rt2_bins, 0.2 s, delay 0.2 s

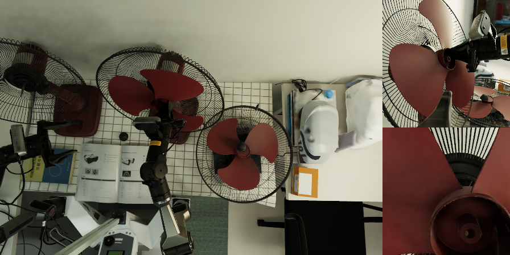R 400 -265 449, 96 -13 -24, -2 -92 39, 5. L 281 27 497, 30 -95 -1, -95 -30 0, 80. Camera 210 -347 1213, 15 0 -99, 2 -100 0

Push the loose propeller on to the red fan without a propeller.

0 128 130 128 128 129 129 255 128 128 128 128 128 128 53
